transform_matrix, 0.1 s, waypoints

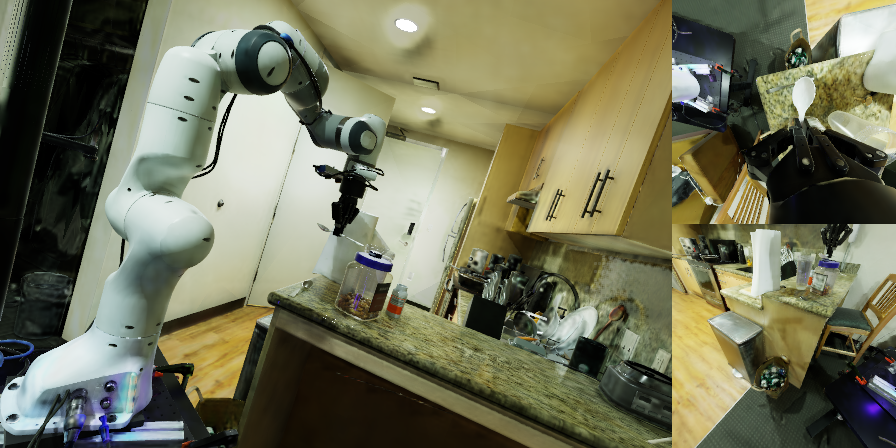R 537 112 211, 0 0 -100, 96 28 0, 9. Camera -218 -674 328, 68 73 -9, 71 -63 30
matrix: -0.277 0.961 -0.001 0.537 0.961 0.277 -0.002 0.112 -0.002 -0.001 -1.000 0.211; gripper: 0.009

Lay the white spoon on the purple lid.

matrix: -0.352 0.936 0.002 0.557 0.936 0.352 0.004 0.087 0.003 0.003 -1.000 0.222; gripper: 0.000
